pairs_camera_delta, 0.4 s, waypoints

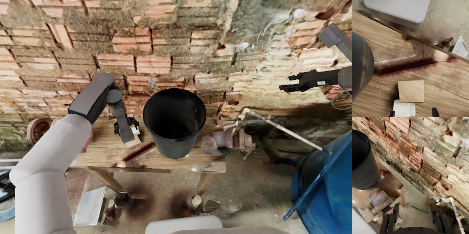R 373 -113 612, -48 -4 88, 73 -57 37, 54. L -218 62 843, 3 59 81, -92 34 -22, 70. Camera 837, 0 -54 -84

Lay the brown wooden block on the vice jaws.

R: position x=+0 y=+0 z=+0 grip=+1 | L: position x=+5 y=+37 z=+42 rotation rx=+0.3 ry=-0.9 rz=-0.6
